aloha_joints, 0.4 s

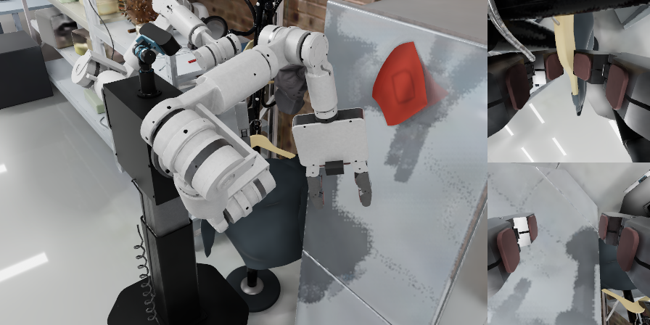R joints 111 65 94 106 153 -80 -34, 267 -521 1087, 31 -3 -95, -64 73 -23, 101. L joints -53 108 11 -84 -132 83 -57, 381 49 922, 23 15 -96, -55 -80 -25, 16. Camera -442 -1069 1793, 48 67 -56, 81 -59 0
[-0.918, 1.880, 0.198, -1.459, -2.300, 1.443, -0.991, 0.16, 1.944, 1.136, 1.643, 1.857, 2.675, -1.403, -0.590, 1.00]

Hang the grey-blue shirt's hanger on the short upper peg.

[-0.927, 1.885, 0.187, -1.431, -2.316, 1.470, -0.982, 0.15, 1.944, 1.136, 1.643, 1.857, 2.675, -1.403, -0.590, 1.00]
